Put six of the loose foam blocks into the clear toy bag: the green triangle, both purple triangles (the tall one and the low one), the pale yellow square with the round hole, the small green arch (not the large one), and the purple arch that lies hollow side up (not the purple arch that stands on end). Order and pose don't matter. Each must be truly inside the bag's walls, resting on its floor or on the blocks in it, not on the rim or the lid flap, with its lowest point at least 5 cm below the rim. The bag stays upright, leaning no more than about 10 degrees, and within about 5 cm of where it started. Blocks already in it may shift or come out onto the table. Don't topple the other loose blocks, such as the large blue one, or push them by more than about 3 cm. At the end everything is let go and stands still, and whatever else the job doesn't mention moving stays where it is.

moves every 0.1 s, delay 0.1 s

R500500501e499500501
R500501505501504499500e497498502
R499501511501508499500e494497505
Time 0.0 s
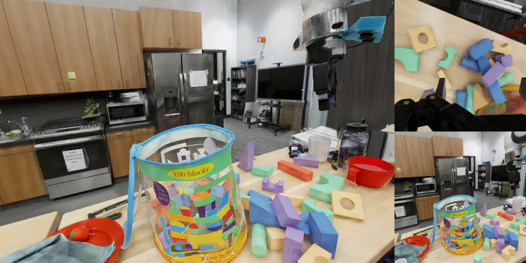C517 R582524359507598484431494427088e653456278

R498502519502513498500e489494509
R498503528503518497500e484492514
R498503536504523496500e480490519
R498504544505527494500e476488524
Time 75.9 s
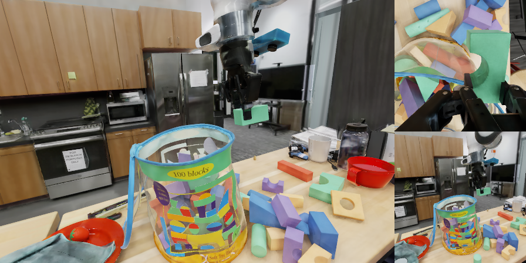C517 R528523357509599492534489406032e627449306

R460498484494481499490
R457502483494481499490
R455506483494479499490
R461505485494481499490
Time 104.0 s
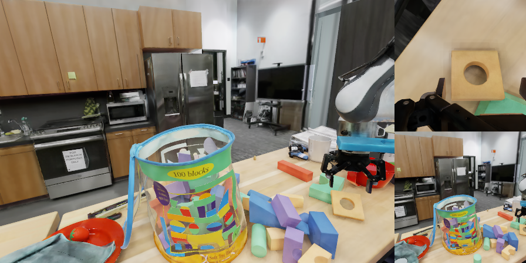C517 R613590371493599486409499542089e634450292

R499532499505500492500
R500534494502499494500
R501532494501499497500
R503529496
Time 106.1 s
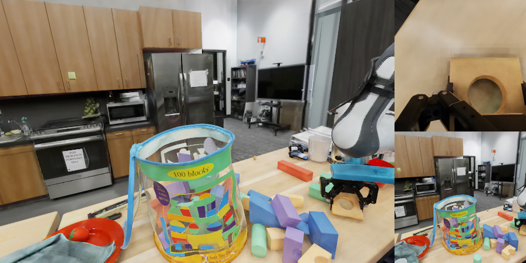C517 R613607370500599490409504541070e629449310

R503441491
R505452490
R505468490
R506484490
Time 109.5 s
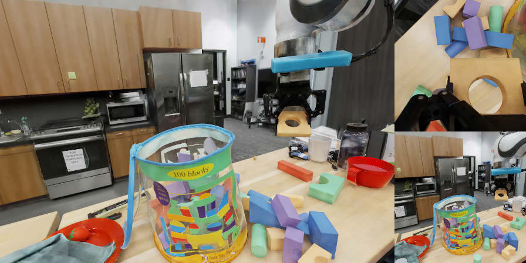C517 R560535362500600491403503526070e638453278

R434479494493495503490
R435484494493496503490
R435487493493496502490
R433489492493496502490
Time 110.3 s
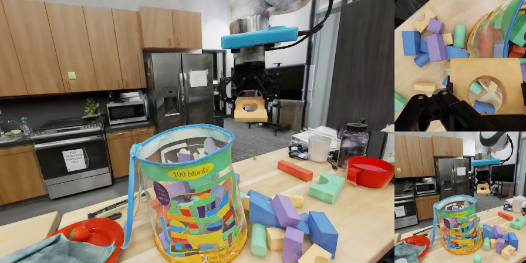C517 R532524359499599488402501519070e627450294

R448501495495496501490
R446505495495496501490
R444508496495496501490
R439510495496496501490
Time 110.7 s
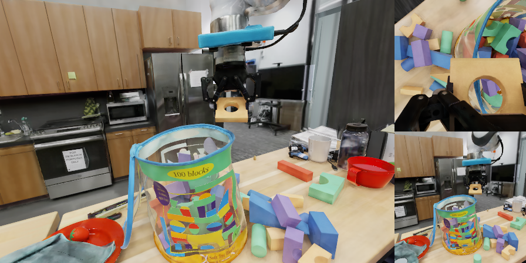C517 R519524357499599486401501517070e621450303

R446510495496496501490
R445515495496496502490
R444520496495496502490
R440524495496496503490
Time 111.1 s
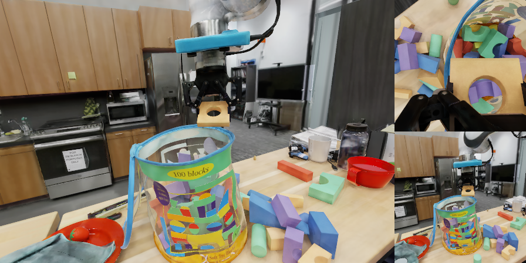C517 R510526356500599486401502514070e615451310

R447522496496497503490
R449529495496497503490
R452534496496497503490
R453537495496496503490
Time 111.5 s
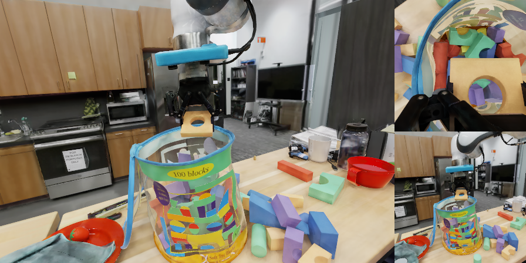C517 R499533356501599485401503511070e608454319

R457544494496497503490
R462548494496497503490
R466552494496498503490
R471542495496499503490
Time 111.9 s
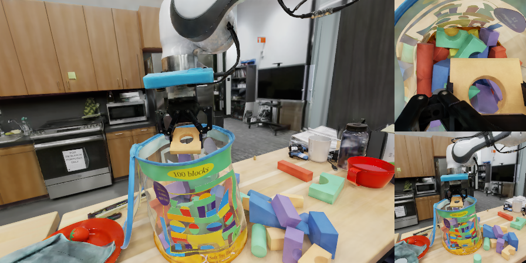C517 R492543355501599484400503509070e603458324

R476542495497499503490
R480543495498499503490
R484546494498499503490
R486549493498500503490
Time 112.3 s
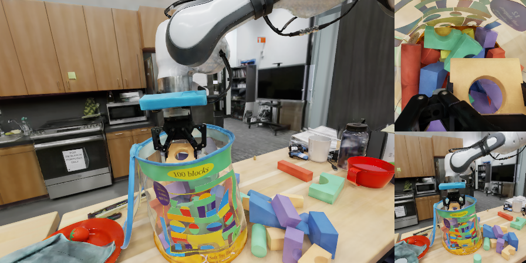C517 R489554355501598483400502508070e599461329

R488548494498500503490
R489546494
R490539494
R490532494
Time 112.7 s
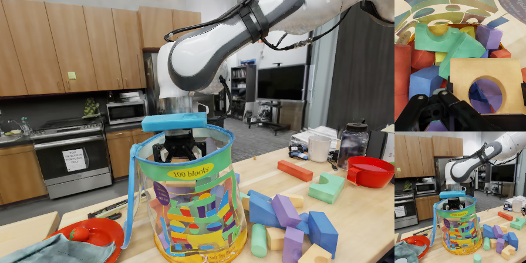C517 R488566355500598482400502508070e597463332

R490524494
R489518494
R489514494499500502519
R490512494499500502519
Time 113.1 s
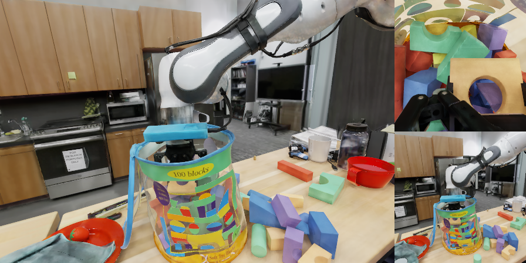C517 R488570355500598482400502508070e596464333

R490511494499500502519
R490510495499500502512
R490510495
R490510495
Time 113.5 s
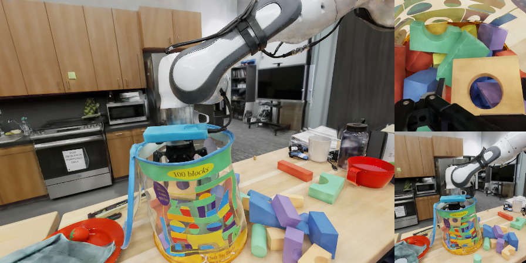C517 R488570355500598482400502507089e595464333

R491510495
R493507496
R496503498
R498500500
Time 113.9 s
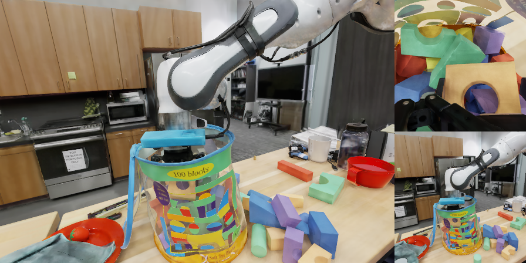C517 R486573354499598481400500507089e594465333

R499497500
R499497500
R499473500
R499450500
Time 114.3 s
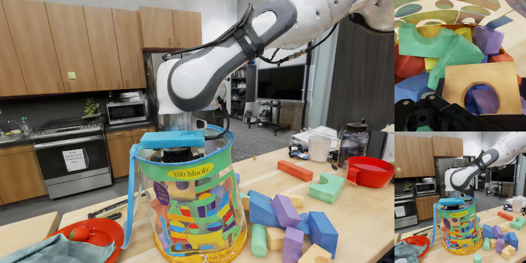C517 R485573354498598482400500507089e594465333

R501429498503500500500
R505415496506500499500
R508411494510500498500
R510412493512500497500
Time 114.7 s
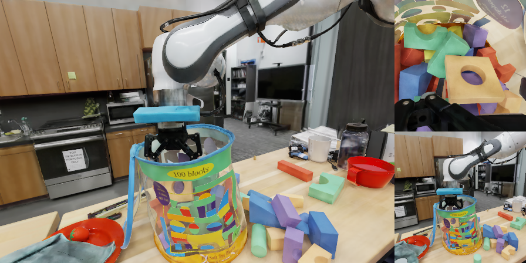C517 R483552356496599486400498508089e597462329

R510422495513500496500
R510431498512500496500
R509457500508500496500
R508478502505500497500
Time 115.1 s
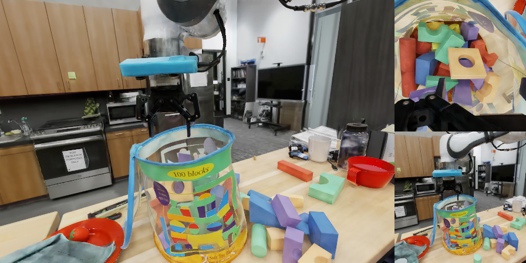C517 R484532354497600497400497508089e601458322

R508495504502500497500
R508502504501500496500
R508502503501500496500
R507502503501500497500
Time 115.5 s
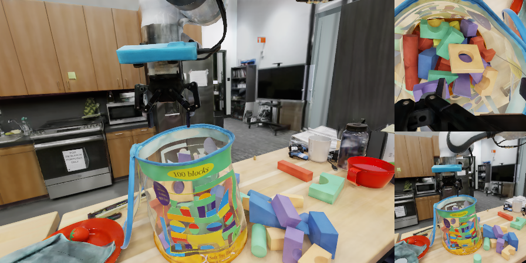C517 R484528354497600499400498508089e601457321

R504501502
R502501501
hold
hold
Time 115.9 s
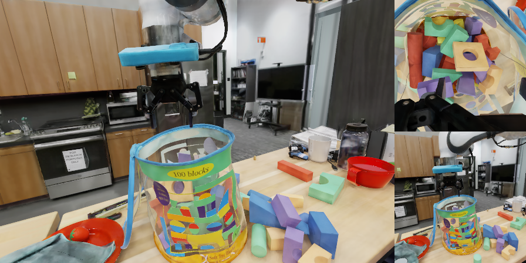C517 R486528354500600500400500508089e601457321

hold
hold
hold
hold
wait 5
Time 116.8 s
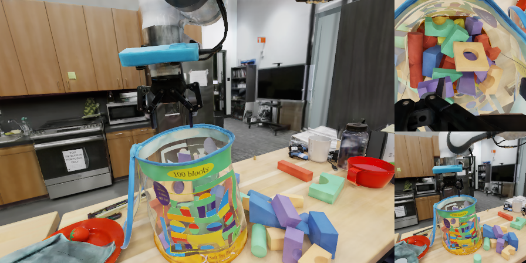C517 R486528354500600500400500508089e601457321

hold
hold
hold
hold
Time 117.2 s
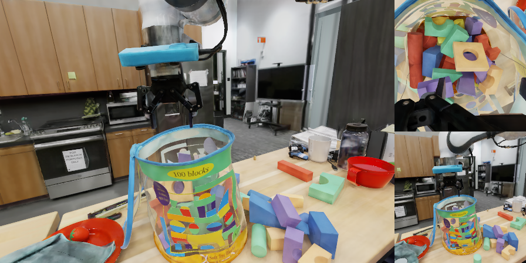C517 R486528354500600500400500508089e601457321

done
